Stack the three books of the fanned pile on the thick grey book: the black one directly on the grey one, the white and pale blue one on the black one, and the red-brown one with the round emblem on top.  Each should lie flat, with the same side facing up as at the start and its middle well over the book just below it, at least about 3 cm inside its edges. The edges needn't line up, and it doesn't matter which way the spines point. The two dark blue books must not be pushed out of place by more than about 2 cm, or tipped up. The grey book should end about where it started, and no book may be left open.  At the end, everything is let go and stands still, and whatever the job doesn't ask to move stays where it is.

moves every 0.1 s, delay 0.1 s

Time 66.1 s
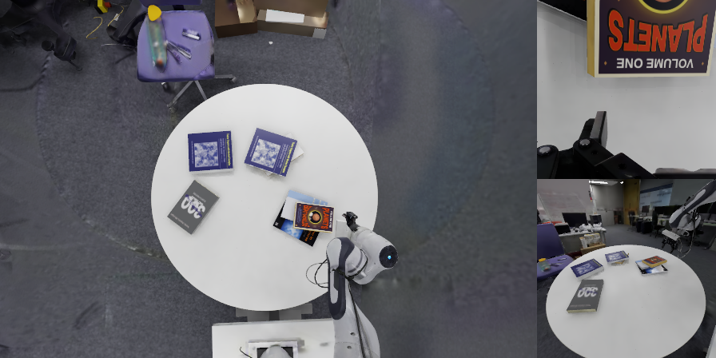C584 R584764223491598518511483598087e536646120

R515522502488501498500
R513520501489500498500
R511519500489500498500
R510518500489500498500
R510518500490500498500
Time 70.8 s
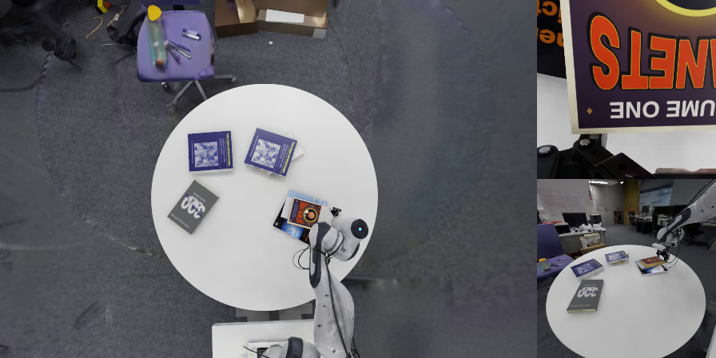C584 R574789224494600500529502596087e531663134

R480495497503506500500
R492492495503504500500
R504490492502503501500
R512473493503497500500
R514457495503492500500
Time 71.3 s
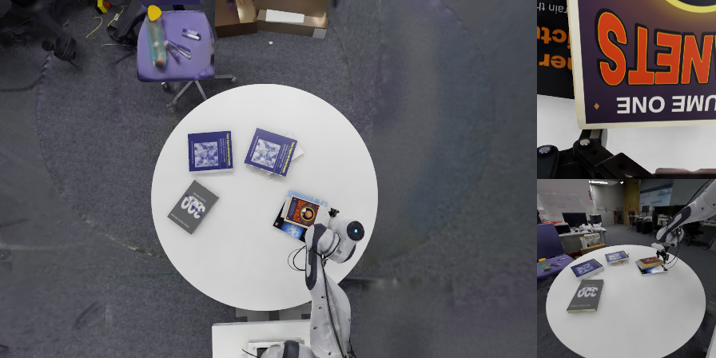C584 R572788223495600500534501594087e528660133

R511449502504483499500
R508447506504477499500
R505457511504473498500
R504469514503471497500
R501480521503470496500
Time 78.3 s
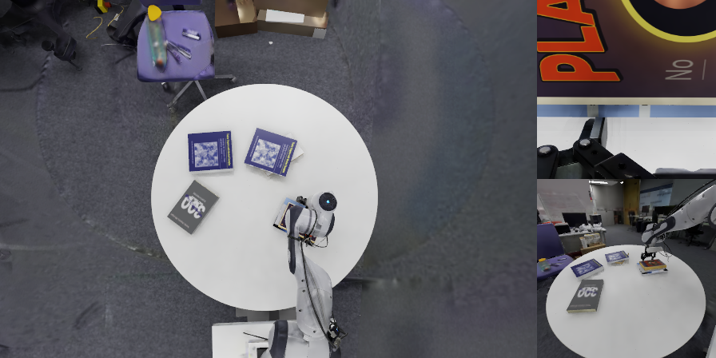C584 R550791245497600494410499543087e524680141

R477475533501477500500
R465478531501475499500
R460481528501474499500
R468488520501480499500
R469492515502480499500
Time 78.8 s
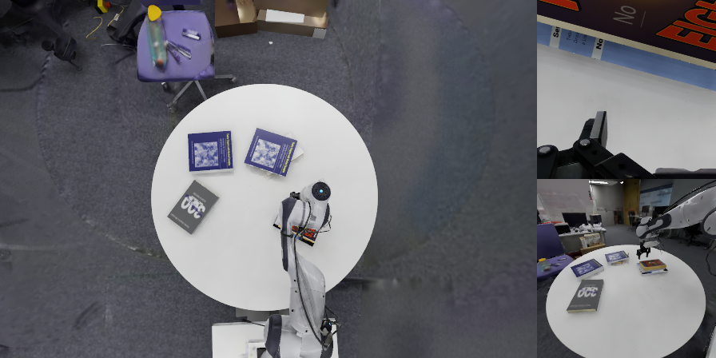C584 R540781254497600494401498516087e520686143

R470494511502478499500
R467496506501475499500
R463496504502473499500
R462497501502472499500
R462499497502472500500
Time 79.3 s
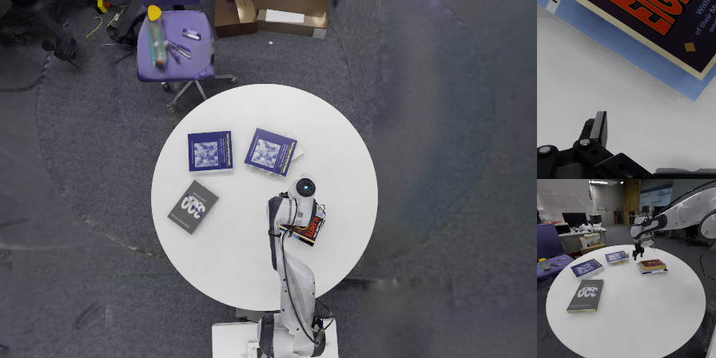C584 R527780258498600495401498486087e515688144

R464500491501471500500
R466501488501472499500
R469502485501472499500
R470504482501472499500
R473506479501471499500
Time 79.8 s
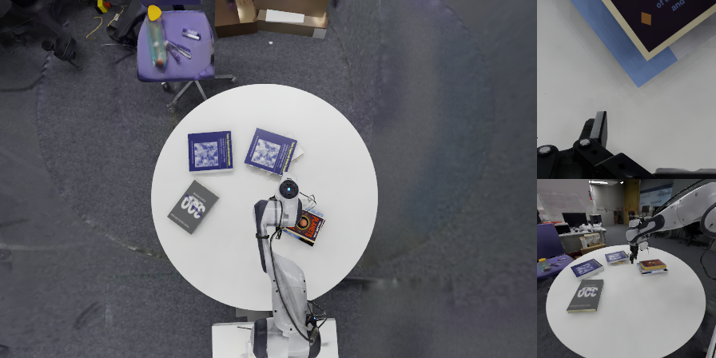C584 R514782257499600497412498452087e510683144

R476509477502471499500
R481511474502473500500
R486512473501476500500
R491509475501480500500
R497507478501484499500
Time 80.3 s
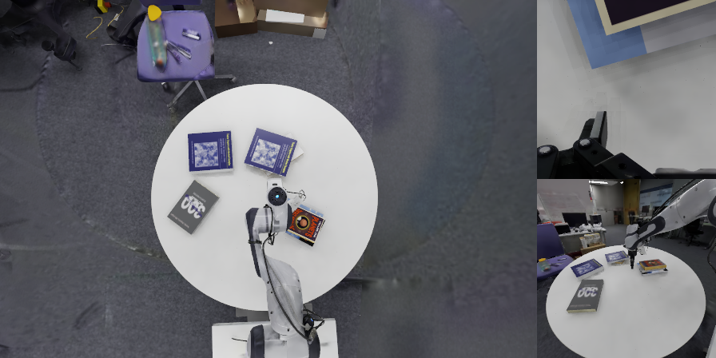C584 R505789252500600498434499425087e509677143

R502504481501487500500
R504502483501490500500e510480494
R505501485501492500500
R505501486501493500500
R504501487501493500500
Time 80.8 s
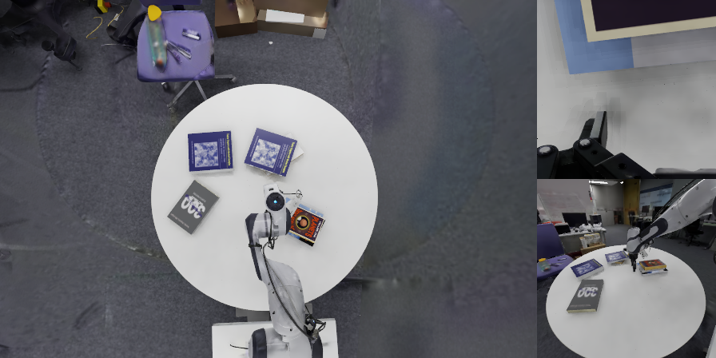C584 R505793248500600499446499416087e510674142

R503501487501493500500
R502500489501495500500
R501497491501497500500
R501496493
R501496493
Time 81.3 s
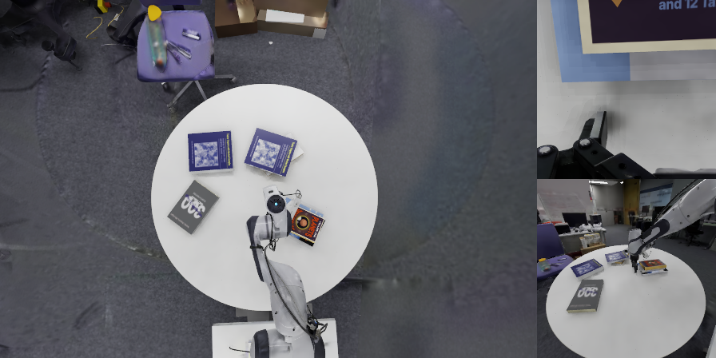C584 R505794246500600499453499412087e511673142

R501496494
R502496494
R502496494
R502497494
R501498496
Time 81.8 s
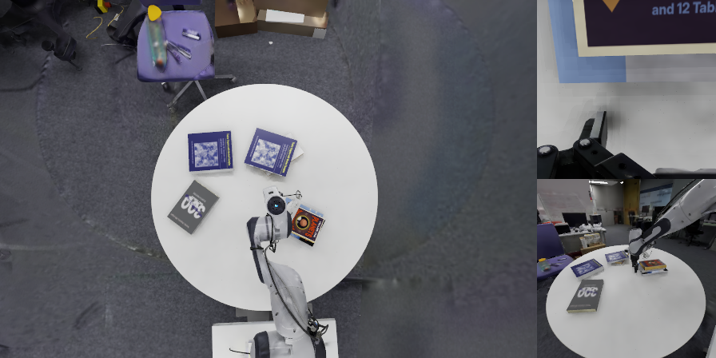C584 R505794245500600500453500412087e512671141

R500499498
hold
hold
R499502502
R499502502
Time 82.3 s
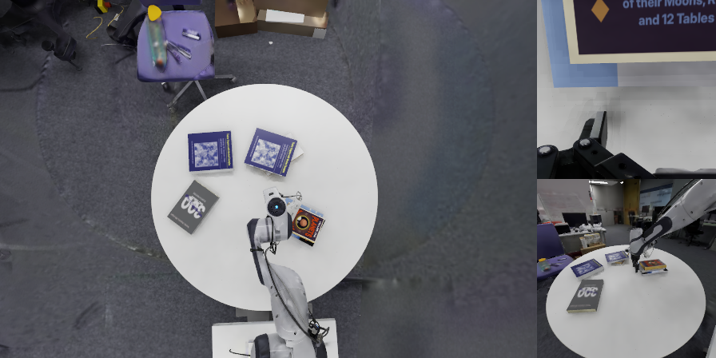C584 R506793244500600499453500412087e512669141

R499502502
R499502502
R499502502
R499502502
R499502502
R504502500
R509502497
R513502495
R517502493
R519501491500501500500
R519499490
R519497490500501500500
R519495490500501500500
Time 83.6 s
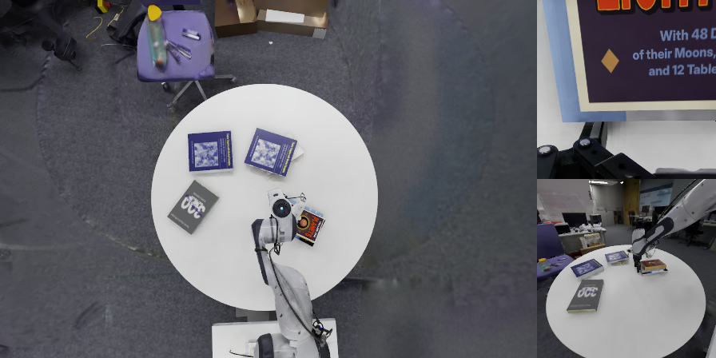C584 R511795243500600500451500413087e514669140

R520495489500502500500
R523496487499503500500
R527496485499504500500
R530496483498505500500
R532496482498506500500
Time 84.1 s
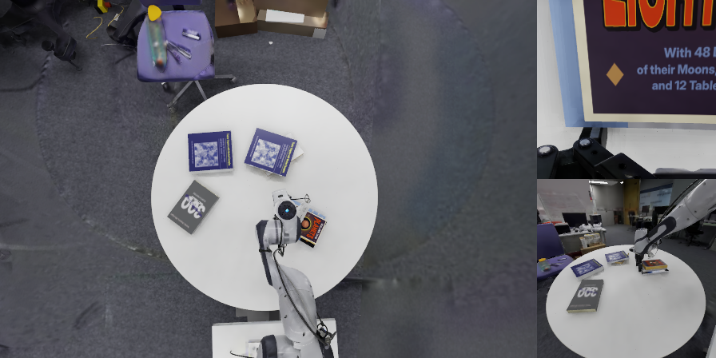C584 R516794242500600502449501414087e517668139

R534496481498506500500
R535497480498507500500
R536497478498507499500
R537497477498508499500
R538496476498508499500
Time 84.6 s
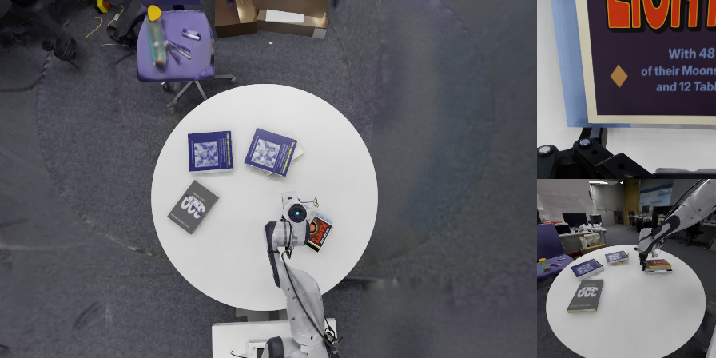C584 R525794239499600501444501417087e521666138

R538496475498508499500
R538496475498509500500
R537495474498509500500
R537496474498509500500
R536496472498509499500
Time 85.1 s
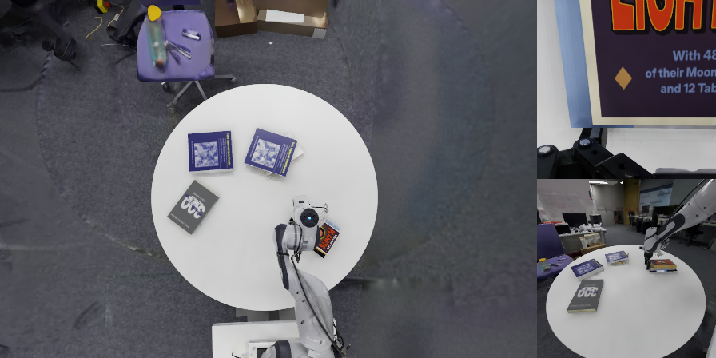C584 R536794235499600501437501422087e525664136

R535496472498509499500
R534496471498509499500
R534495471498510500500
R533495471498510500500
R533495470498510500500
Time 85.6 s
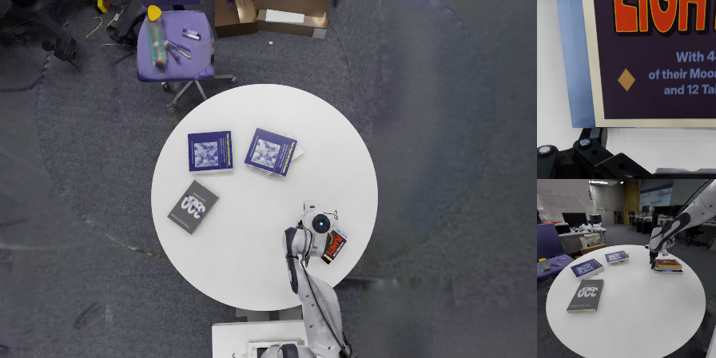C584 R547794229499600501431500428087e529661134

R532495469498509499500
R531495468499508499500
R530495467499507500500
R529495466499507500500
R529495465498507500500e504482488
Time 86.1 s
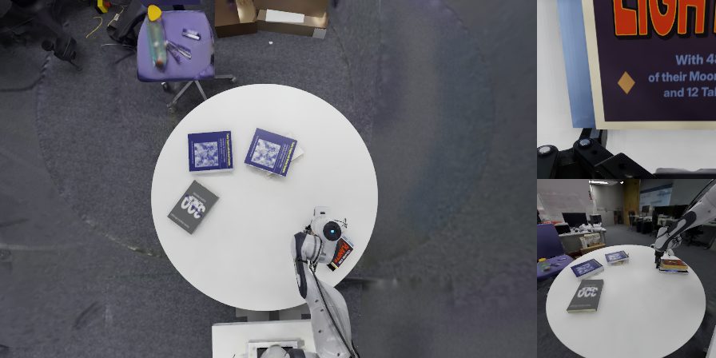C584 R557795223500600502426501433087e532659131

R529495464498506500500e504483488
R528495465498506500500
R527495465498505500500
R527496464498504500500
R527496464498504501500
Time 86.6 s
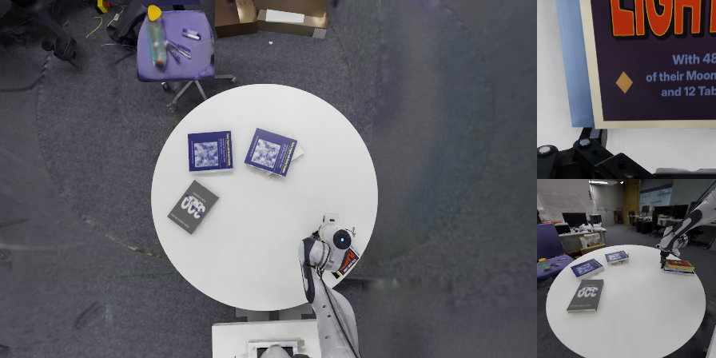C584 R566794215500600501421501439087e535655128

R527496463499504501500
R527496463499504501500
R527496462499504500500
R526495463499504500500
R523495465498504500500
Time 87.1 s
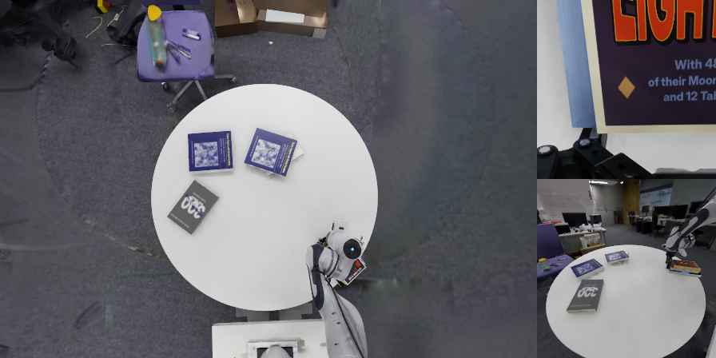C584 R575795206500600501417501444087e538653125

R520495467499503501500
R516495470
R514495472
R505487483
R498478494
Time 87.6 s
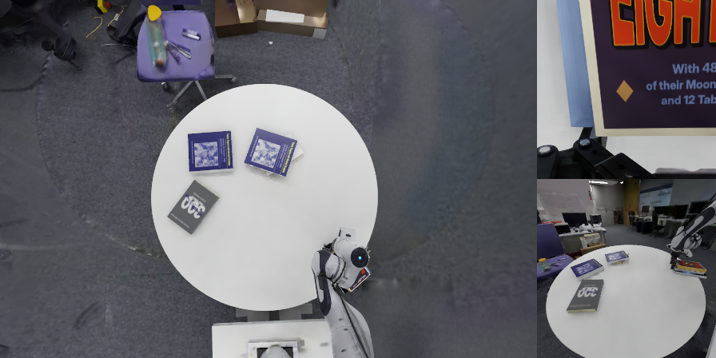C584 R581794199500600501415501447087e540650122

R492458502
R489439507
R488447504
R489461500
R491480495498501502500
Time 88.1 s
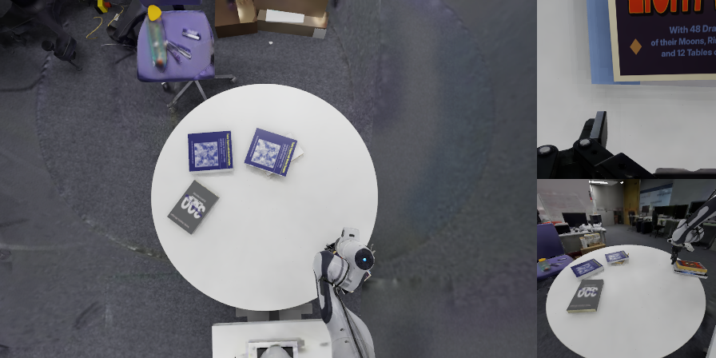C584 R581782202501600502416502446087e537645119

R492493492497501502500
R493499492497501502500
R495498495
R497496498
R499495500
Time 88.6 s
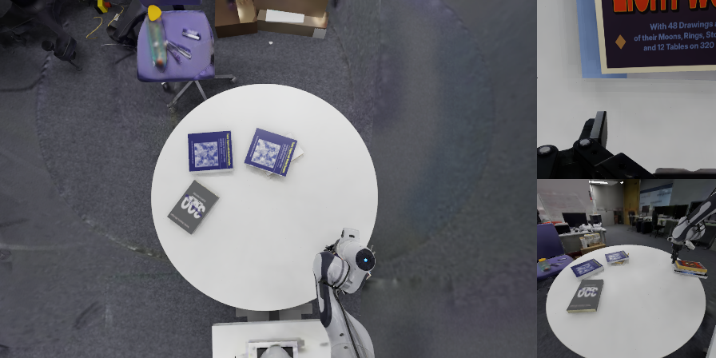C584 R579779200500600500416500446087e536642117

R500495500
R501497500
hold
hold
hold
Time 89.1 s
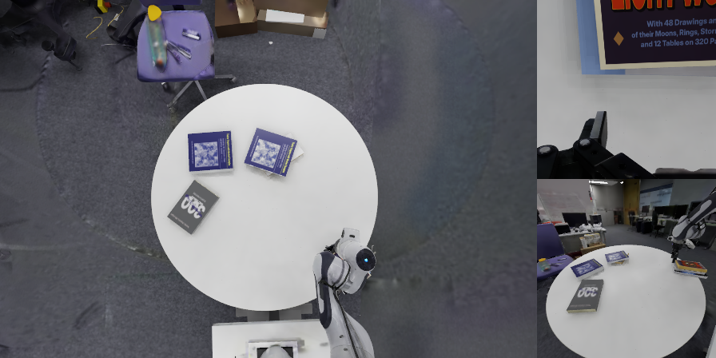C584 R578778200500600500416500446087e535642117

hold
hold
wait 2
R501493498504503500500
R501485495507505501500
R504478487513509501500
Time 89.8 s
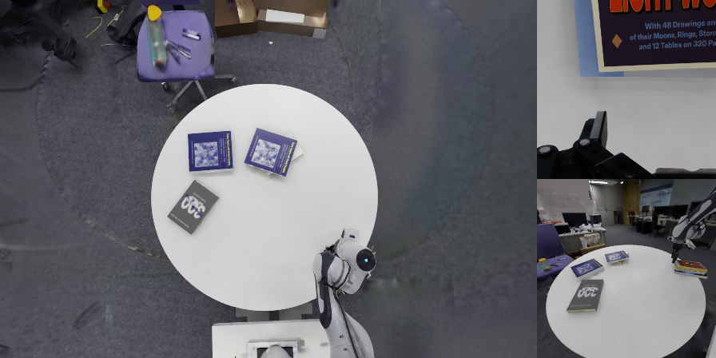C584 R578778200499600500415500447087e535641116

R506472478518512502500
R507471469522513503500
R508471463523513503500
R508473459523512502500
R508475459523511502500
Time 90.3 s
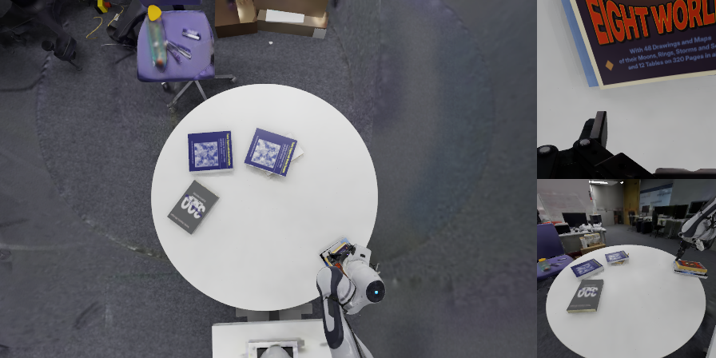C584 R581770194497597524407505464087e537633105

R507478455522511503500
R508480452520512504500
R508485463514508502500
R509488463511507503500
R508490464510508505500
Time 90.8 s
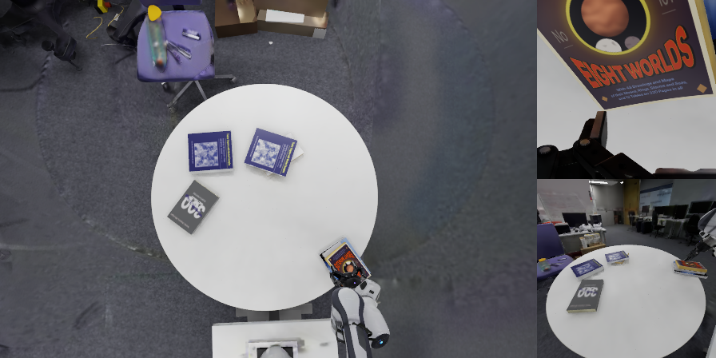C584 R582764178496588547402504483087e542626086

R506491467510508506500
R507493463509508508500
R506495462508508510500e492491474
R505496462507508511500e488490480
R505496461505508511500
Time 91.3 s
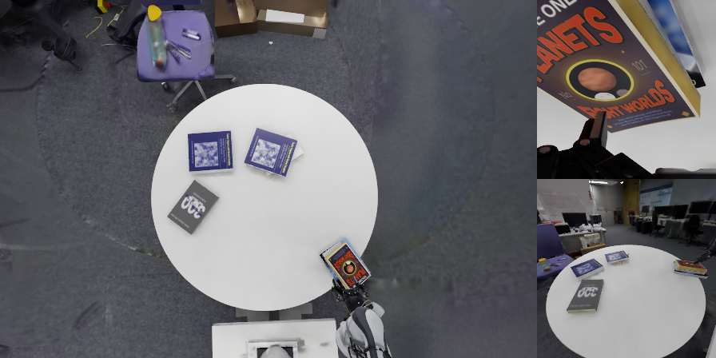C584 R583765162492583556400493497087e544624074

R504497459504508511500
R504498460503509511500
R505500458503510513500
R507502458503511515500
R507501465502510513500
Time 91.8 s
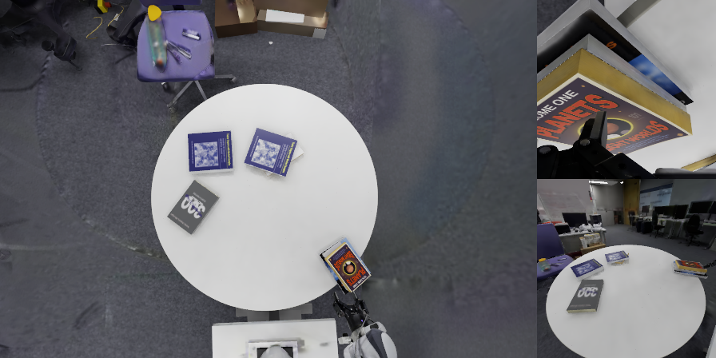C584 R583768146486579560403476509087e541623068

R511503466503509516500
R513505467505509519500
R517508471507509522500
R522510475509509524500
R529512485511507525500
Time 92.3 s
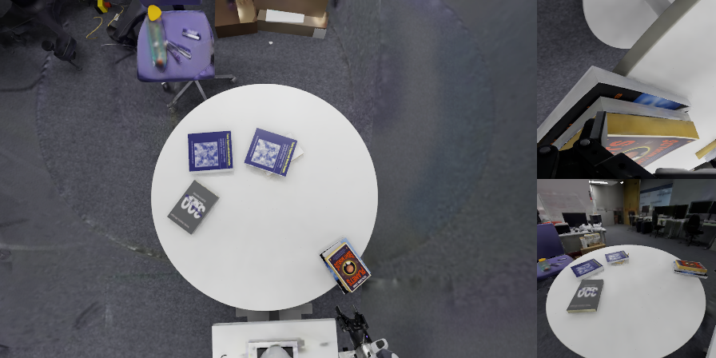C584 R584771131477573564413455520087e544624062

R534513493512506525500
R539514501513505526500
R541515505513504526500
R542516509513502526500
R543517512512501526500
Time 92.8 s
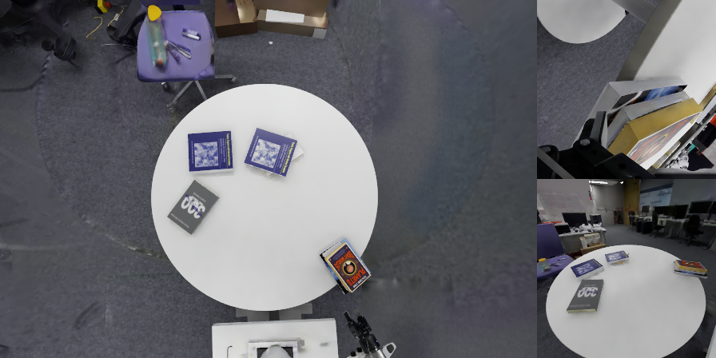C584 R591774126462555574433428519087e559636051

R543519515511500527500e554576487
R543519516510499527500
R542520516510499527500
R541521515509499526500
R533518510507499519500
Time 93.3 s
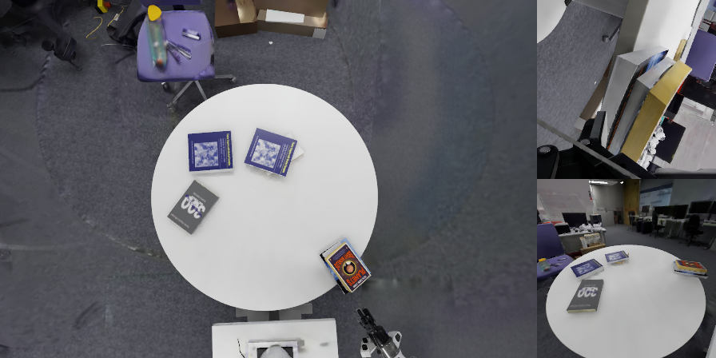C584 R604777131449528581464407509087e575659047

R530518507505499517500
R526516506505499516500
R525513505504499515500
R521512503503499512500
R518512503502499510500
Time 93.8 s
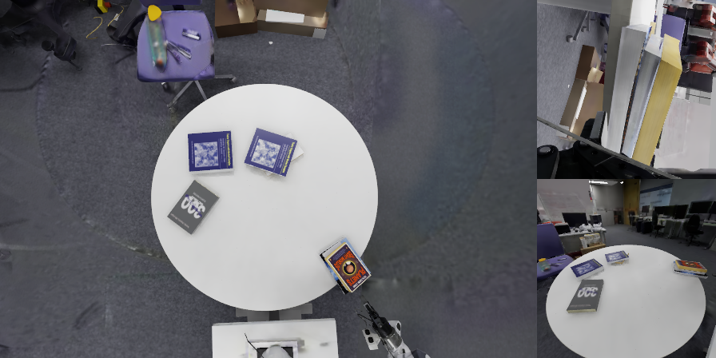C584 R610780134446513583482402504087e581675047

R515511503502499509500
R514510503502500509500
R513510504502500510500
R513510504503501510500
R513509504503501509500
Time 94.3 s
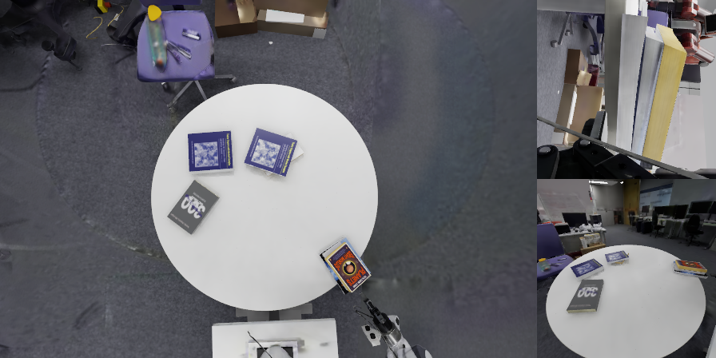C584 R612782136445505583494400502087e583684048

R512508503502502506500
R512506501502502504500
R511503500
R510501499
R510500499
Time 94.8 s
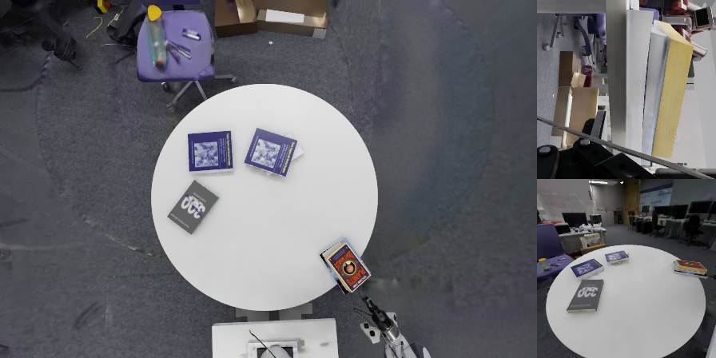C584 R613784137445501584500400501087e584690048

R509500500
R508501500
R505502500
R503501501
hold
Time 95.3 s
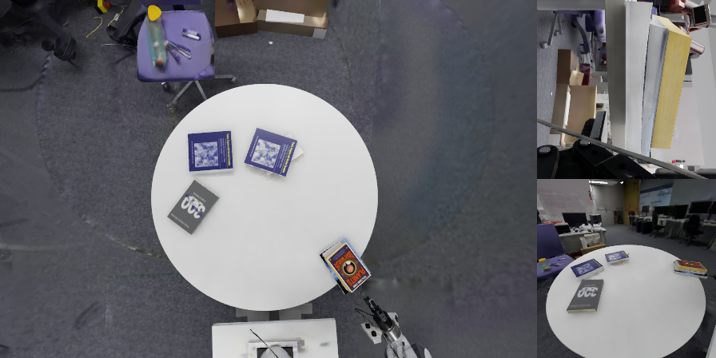C584 R615785137446500584500400500087e584691048

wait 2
R499498499
R499499498
R499499498
R499499498
R499499498
R499499498
R494499506
R489499514
R483499523
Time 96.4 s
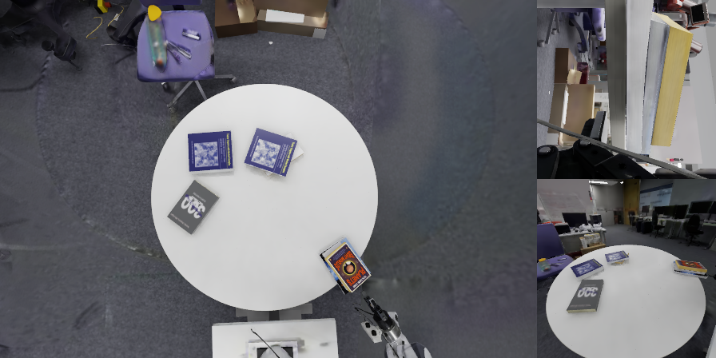C584 R615785138446499584501400499087e584692048

R479501530
R478503532
R478504532498500498500
R478503530498500497500
R479503528498501496500
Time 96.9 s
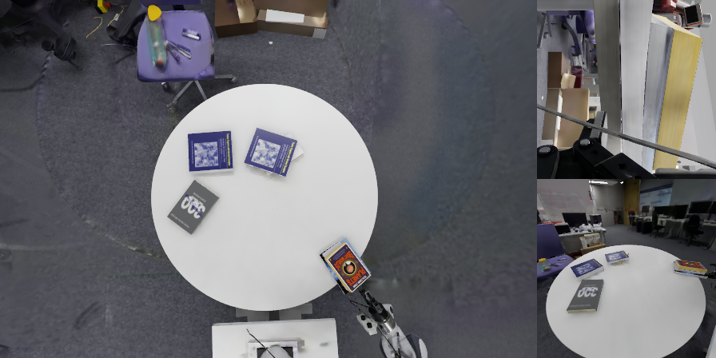C584 R609784148445496584504400498087e584692051

R482503523498501496500
R483503519498501496500
R488503512498501496460
R492503507498501495460
R495503503498501495460
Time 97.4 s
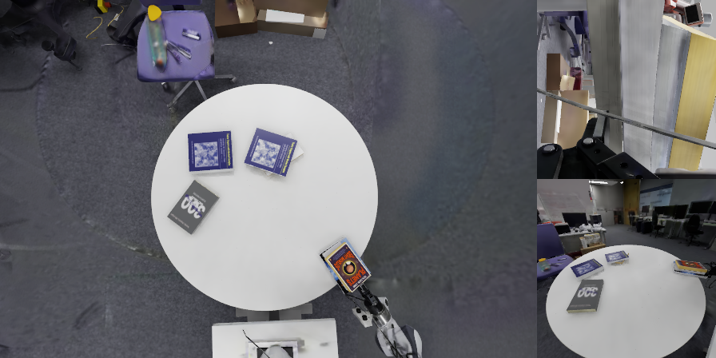C584 R605784155445496584504400498079e585691053

R496502502498501495460
R496502502498501495460
R495500502499500496460
R495500502499500496460
R495501502499500496460
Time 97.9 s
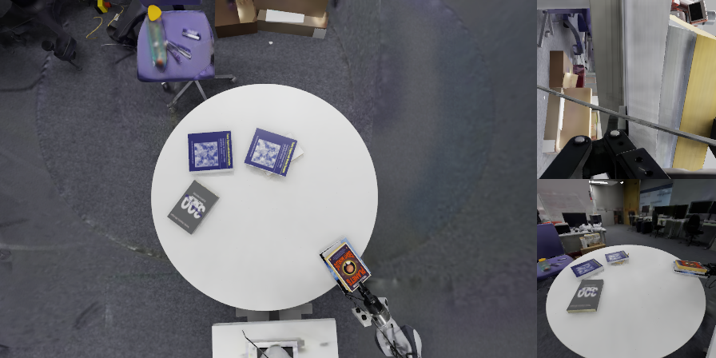C584 R605784155446498584503400500057e585690053

R496501501500499497490
R496502501
R497503501
R498504500
R497500502
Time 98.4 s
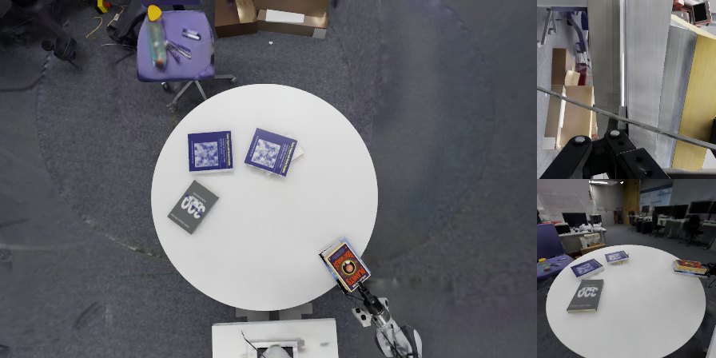C584 R604784156446499584501400500057e585688054

R496495504
R493485508
R491475511
R491463514501500501490
R491453516
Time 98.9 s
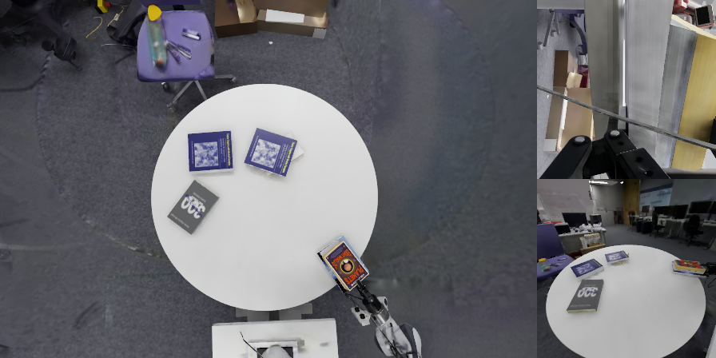C584 R602783157445501584499400501057e584685055

R495457512503501503490
R499463507504501504490
R502467503505502506490
R506469502506502507490e498494494
R507470502506503508490e499497493
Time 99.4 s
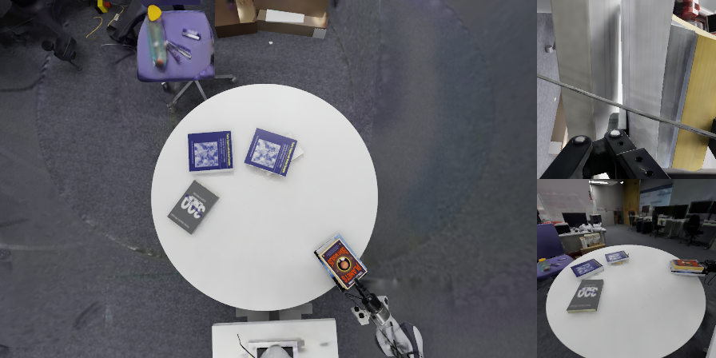C584 R598779160444506583495400504057e583678056

R508471502506503508490
R507472501506502507490
R505476499505500506490
R503482499503500505490
R502489499502500504490
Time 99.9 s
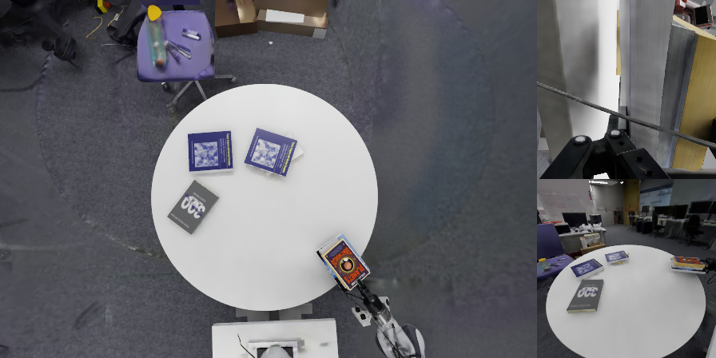C584 R600773161446500584499400499057e583677056

R500496501
R499501502
R498503502
R498503502
R499503502
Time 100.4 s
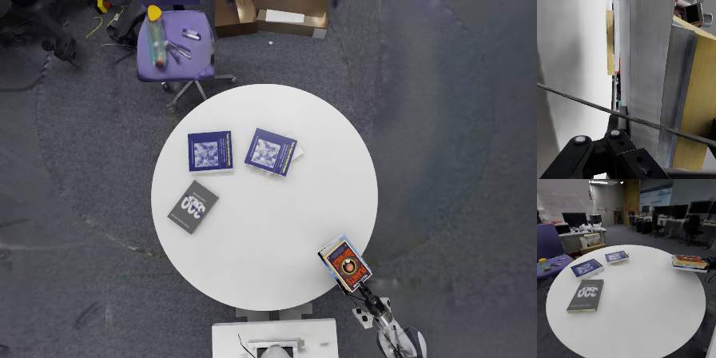C584 R600771160446498584501400498057e583677054

R500503502
R501503502
R501503502
R501503502
R502503501
R502503501
R503502501
R503502501
R503501501
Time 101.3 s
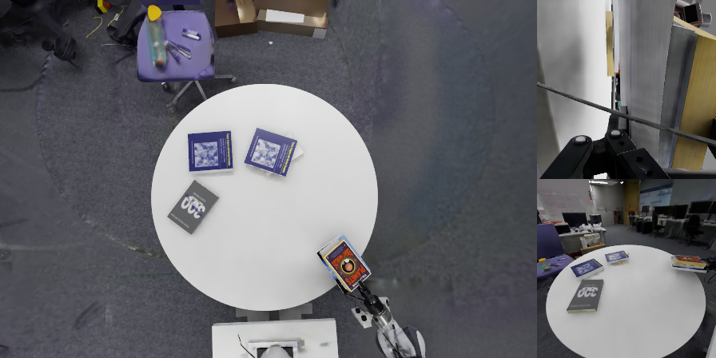C584 R600771161446497584502400498056e583677054

R502501501
hold
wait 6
R491497502
R482495505
R468491507499499500490
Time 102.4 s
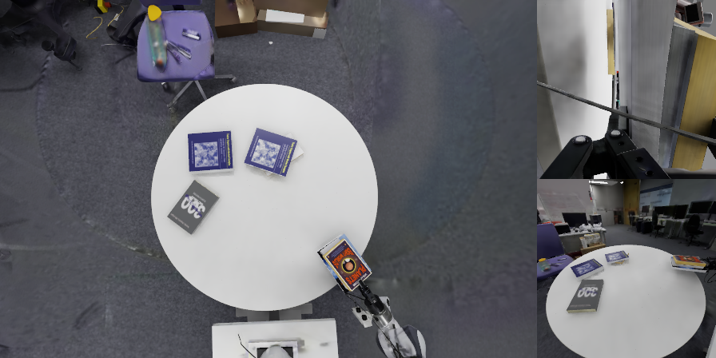C584 R600771161446498584502400498057e583677055

R455488508
R455487505
R452484502499500498490
R451482499499500497490
R448481498499500497490
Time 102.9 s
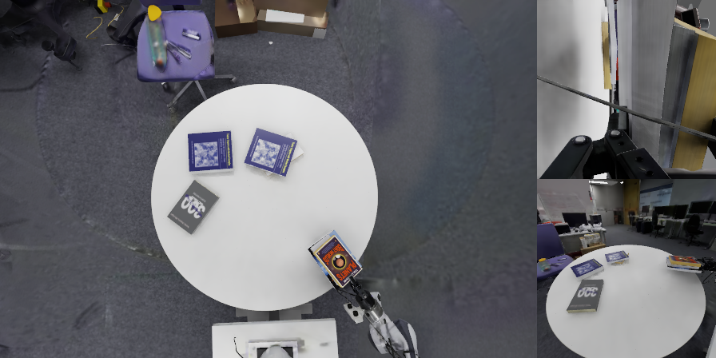C584 R588770166444496583504400498057e582674056

R460483495499500497490
R459484494499500497490
R457484494499501497490
R452483495499501497490
R461486494
